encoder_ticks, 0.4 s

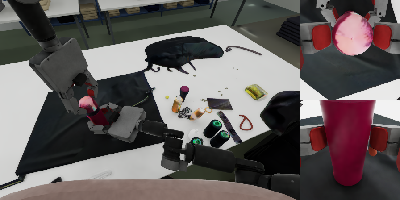R joints -79 113 -165 62 -20 -20 -154, 417 269 108, 37 86 -35, 92 -39 1, 48. L joints -39 84 28 -59 -134 93 60, 413 266 219, 0 0 -100, -95 30 0, 42. Torso joints 18. Base. Camera 80 -2 677, 61 0 -79, 0 -100 0
1153,3339,169,2754,1816,1818,290,48,1608,3006,2361,1372,524,3106,2735,42,18,0,0,2048

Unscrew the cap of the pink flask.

1151,3339,167,2756,1815,1817,292,20,1568,3020,2435,1380,455,3090,2383,20,18,0,0,2048
